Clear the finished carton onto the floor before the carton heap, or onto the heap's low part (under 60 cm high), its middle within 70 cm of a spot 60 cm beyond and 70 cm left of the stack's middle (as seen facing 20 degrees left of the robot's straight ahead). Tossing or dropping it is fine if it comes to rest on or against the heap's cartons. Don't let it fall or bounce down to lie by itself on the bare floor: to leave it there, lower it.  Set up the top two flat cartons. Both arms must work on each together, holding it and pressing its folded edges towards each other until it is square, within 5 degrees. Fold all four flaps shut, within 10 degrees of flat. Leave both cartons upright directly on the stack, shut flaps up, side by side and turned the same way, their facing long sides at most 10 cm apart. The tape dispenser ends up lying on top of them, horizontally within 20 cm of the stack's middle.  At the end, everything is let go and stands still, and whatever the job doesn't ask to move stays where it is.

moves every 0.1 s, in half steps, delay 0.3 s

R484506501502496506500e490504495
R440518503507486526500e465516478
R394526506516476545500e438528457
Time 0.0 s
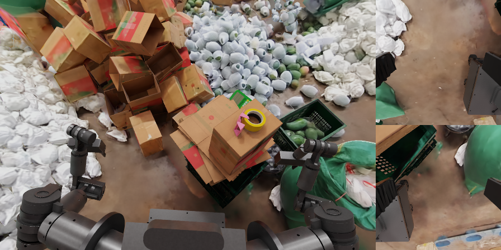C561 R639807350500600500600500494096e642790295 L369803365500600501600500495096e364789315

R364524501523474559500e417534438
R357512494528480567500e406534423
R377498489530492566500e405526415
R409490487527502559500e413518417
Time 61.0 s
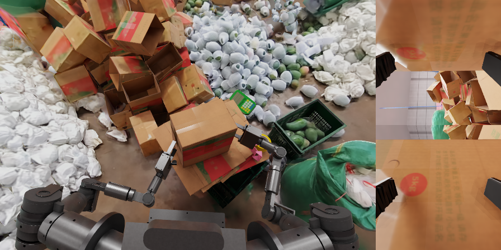C561 R560780401414500551500600500096e605794286 L484781371540500592499600500096e375788316

R496500498 L504500502
R496500498 L504500502
R496500498 L504498502
R496502498 L504498502
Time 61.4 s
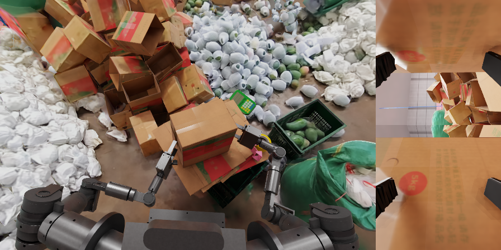C561 R559780401414500551500600500096e605794286 L485781372540500592499600500096e376788316

R496502498 L504500502
hold
hold
hold
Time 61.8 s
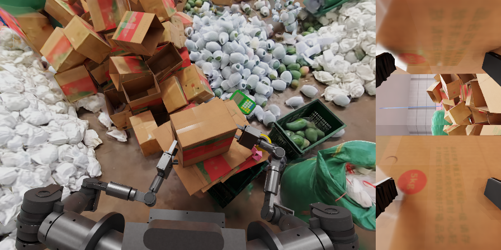C561 R559780401414500551500600500096e604795286 L486780372540500592500600500096e376787317

hold
R504476500486502495500 L505476512486504495500
R512452501473506489500 L507452524471508490500
R514446501471508490500 L507446526469510490500
R512448501469508490500 L509448524469510490500
R512462501469508490500 L509462524471508490500
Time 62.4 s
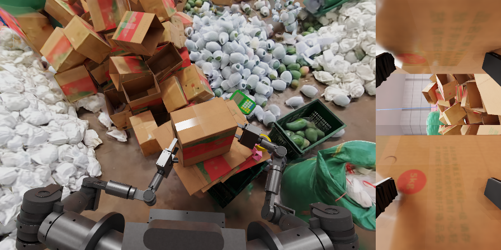C561 R560776401416509553504599489096e606794288 L486776375543509590504599488096e377786319

R514476503469508492500 L509476524471508492500
R508486502480506495500 L507486516482506495500e508498502
R502492500492502498500 L504492506492502498500e507508490
R500500498494500500500 L502500502494502498500
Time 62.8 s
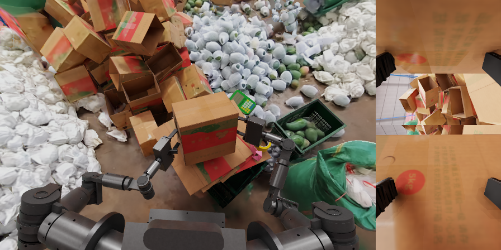C561 R564769401420529553510593464097e608792295 L488768380550527583510593464097e378783324

R500498500496502500500 L504498502496502498500
R500498500494502498500 L502500504494502498500
R500498500494500498500 L502498504
R500496500494500500500 L502498504496502500500e507508490
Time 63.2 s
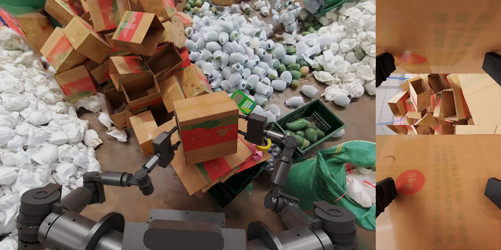C561 R564768402422533553511591460097e609790299 L488767381551530580511590459097e379783324

R502498498494502500500 L502498502494502500500e509510487
R502498498494502498500 L504498502496502498500
R500498500494502498500 L504498504496502498500
R500496500494502500500 L502500504494502500500
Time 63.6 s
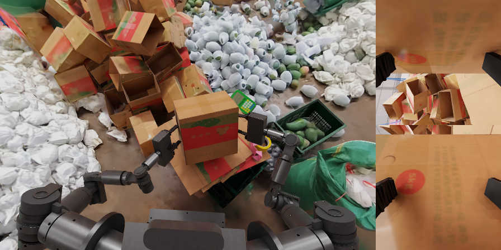C561 R565767402423536552512589456097e609789301 L489767382553533578512588455097e380783324

L502498502496502498500
R500498500496500500500 Le507508488
Le507508488
hold
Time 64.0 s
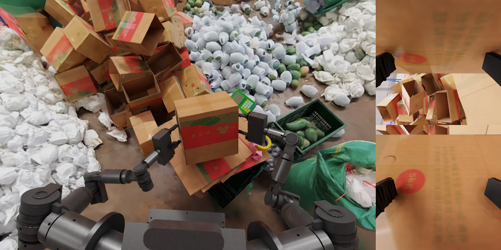C561 R565767402424538552512587453097e609788302 L489766383554535577512587452097e380783324

hold
hold
R504500500486504497500 L507500512484504497500
R510500499470508494500 L509500522470508494500
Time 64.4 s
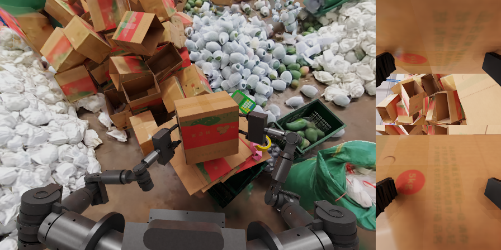C561 R566767402424541551512585450097e610787305 L489767384555537575512585449097e381783324

R506494502482504497500 L507494514484506497500
R506498502484504497500 L507498514484506497500
R510506499472508496500 L509506520472508494500e513486517
R504498502484506497500 L507500514484504497500e514494505
R504502502484504499500 L507502512484504497500
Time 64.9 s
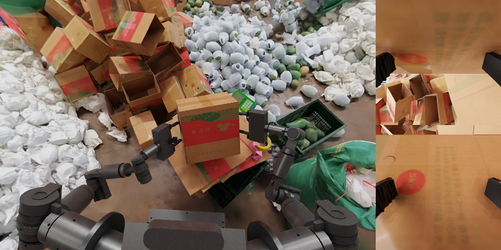C561 R568768402428551546513576436097e610784309 L491767387559547566513575435097e382780328

R510512499472506498500 L509510518474508495500
R506504502480506497500 L507504514484506497500
R504506502482506499500 L507506514486504499500
R508514502476506497500 L509514518476506497500
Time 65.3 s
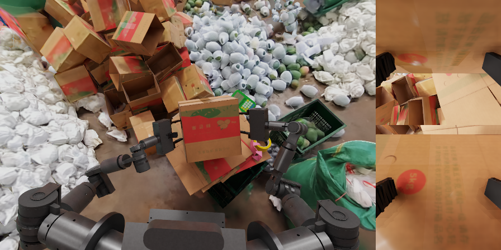C561 R570769402431561540512563424097e611780315 L492769390563556554512562422097e383777331

R506510502480506497500 L509508514480506497500
R506512502482506499500 L507510514482506497500
R506518500478506499500 L509516516480506497500
R506516500478506499500 L509516516480506497500
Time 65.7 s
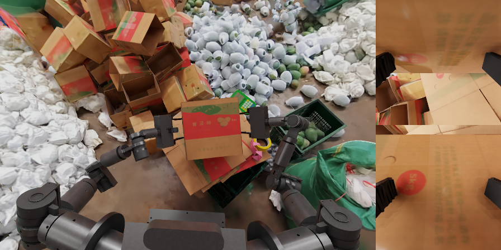C561 R571772402434568533510551415097e611775321 L493772393566562543510550414097e384773336

R506516502480506499500 L507516514482506497500
R506520502480506499500 L507518512482504499500
R506522500480506499500 L509520512482504499500
R504518500484504501500 L507516512486504499500
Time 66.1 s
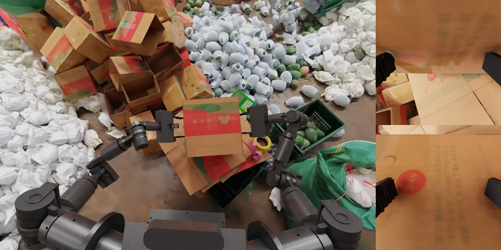C561 R573777402436574523507535406097e611772324 L495777397569567528506533406097e385770339

R504518502486504501500 L507518510488504499500
R504520500486504499500 L506518508488504499500
R502518500488504501500 L504518508488504499500
R502518500490504501500 L506516508490504499500
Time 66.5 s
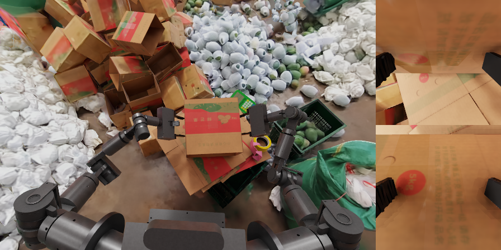C561 R574781402437576516505524403097e612770326 L496781399570569519504523403097e387767341

R504516500490504501500 L506514506490502501500
R502514500490504501500 L504512504492502500500
R500508500494502500500 L504506502
R500508500494502500500 L504506504496502498500
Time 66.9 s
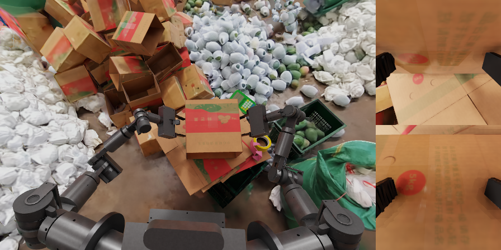C561 R575785402438577511502516401097e613769327 L497785401570570512502515401097e389765343

R502510500492502500500 L504508504492502498500
R502508502494502500500 L504508502494502500500
R500508502496502500500 L504508502496502500500
R500508500494502500500 L504506502496502498500
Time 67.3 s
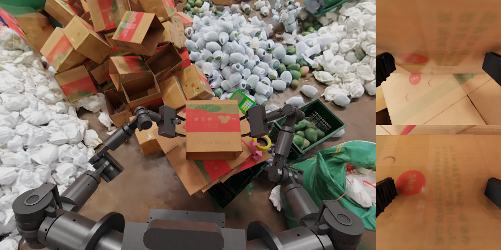C561 R576787402438578508501511401097e613769328 L497787402570571508500510401097e390764344

R502508500 L504506502496502498500
R502506500496502500500 L504506502496502500500
R500506500 L504504502
R500506500496502500500 L502504502498500500500
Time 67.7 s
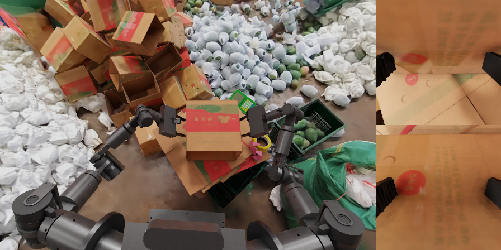C561 R576789402438578506500507400097e613768328 L498789402571571504500506400097e391763344

R500506500 L502504500
R500504500496502500500 L504502500498502498500
R500504500 L504504500496502498500
R500504500 L502502500
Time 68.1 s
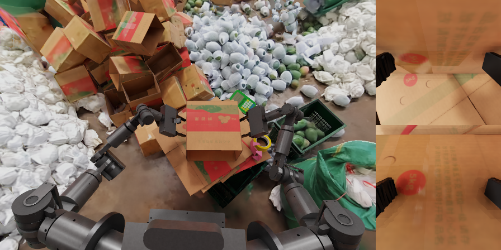C561 R576790402438578505500506400097e614768328 L498790403570571503499505400096e392762345

R500504500496502500500 L502502500
L504504500498500500500
R500504500 L504504500496502500500
R500504500496502500500 L502502500
